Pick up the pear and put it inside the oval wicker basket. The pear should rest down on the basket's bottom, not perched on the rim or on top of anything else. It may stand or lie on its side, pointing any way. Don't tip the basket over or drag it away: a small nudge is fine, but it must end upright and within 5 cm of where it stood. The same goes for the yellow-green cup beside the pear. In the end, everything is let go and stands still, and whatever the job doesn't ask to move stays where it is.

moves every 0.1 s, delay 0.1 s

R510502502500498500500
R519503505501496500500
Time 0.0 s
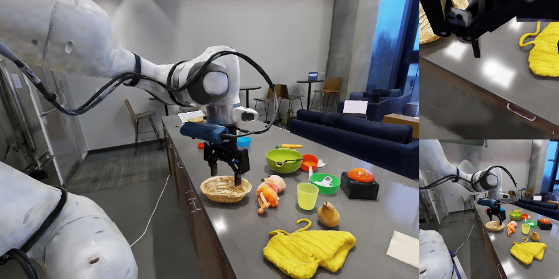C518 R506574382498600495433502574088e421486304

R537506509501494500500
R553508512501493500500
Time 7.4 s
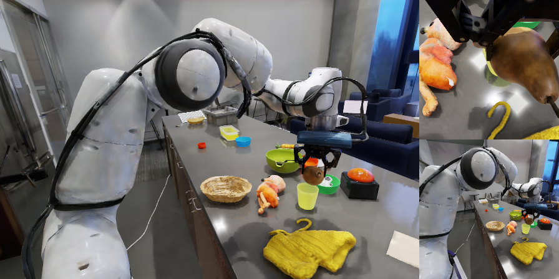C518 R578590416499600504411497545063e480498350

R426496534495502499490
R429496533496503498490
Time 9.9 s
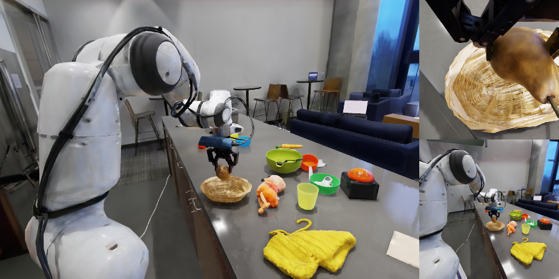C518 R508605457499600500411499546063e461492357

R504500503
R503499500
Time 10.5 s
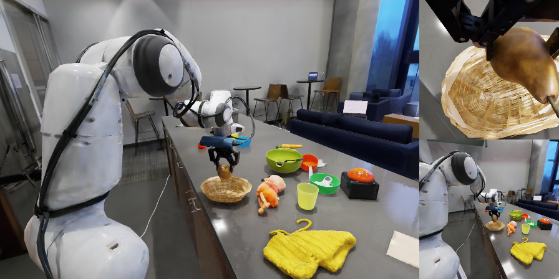C518 R509605458500600500412500547063e461493358

R499499498
R499499498
R499499498
R499499498
R499499498
R499499498
R499499498
R499499498
hold
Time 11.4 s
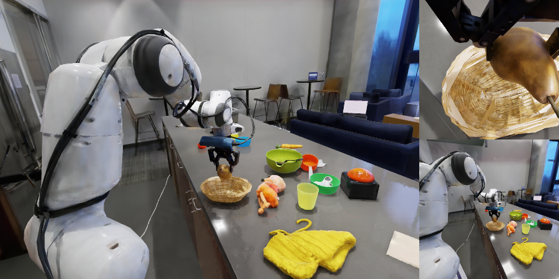C518 R509605458500600500412500547063e461493358

hold
R500511499
R500523499
R500535499
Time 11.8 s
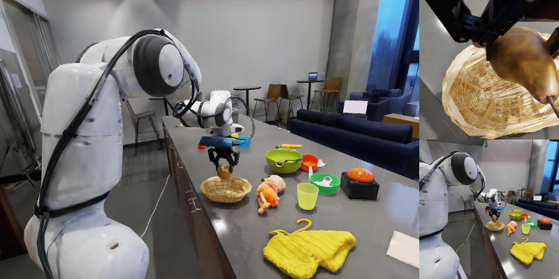C518 R509606457499600499412500547063e462493358

R501544501
R502544504
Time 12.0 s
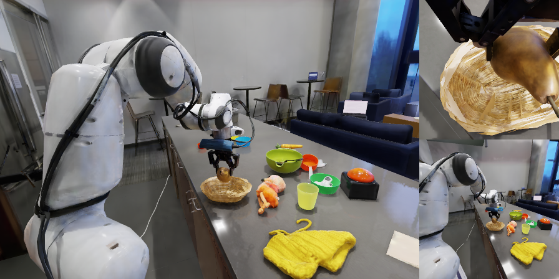C518 R509611456499600498412500547063e462494360

R502540505
R502532505
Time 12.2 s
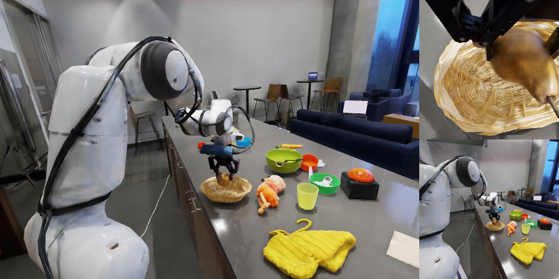C518 R509617456499600497412500547063e464496362

R502525505503500499490
R502518504503500499490
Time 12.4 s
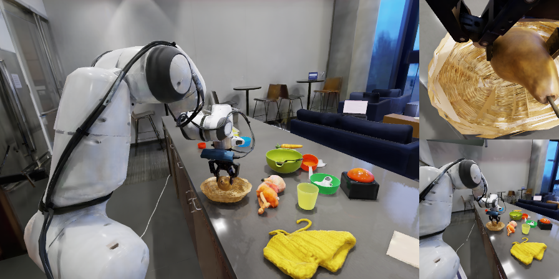C518 R509621456498600497411500546063e465497363

R502513504503500499490
R502510503503500499490
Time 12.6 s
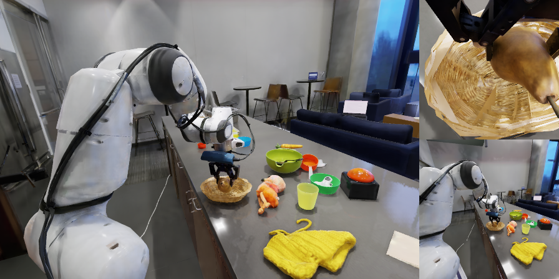C518 R509622456498600497411500547063e465498364

R502508503503500499490
R502507503503500499526
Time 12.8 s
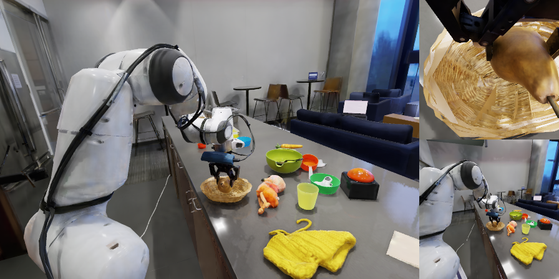C518 R509622456498600498411500547063e465498364

R502506503503500499526
R501505503503500499526
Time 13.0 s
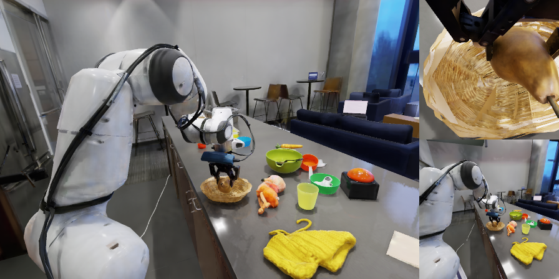C518 R509622457499600498412500547069e465498364

R501503502502500499519
R500491501501500500510
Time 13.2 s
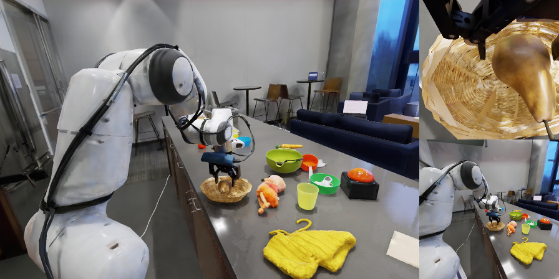C518 R509623457499600499412500547086e465498364

R501480501
R501461501
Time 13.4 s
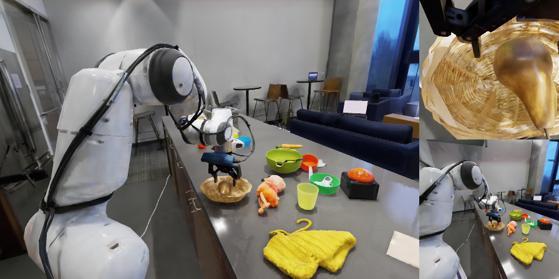C518 R509622457499600500412500547088e465497363

R500443499
R498434497
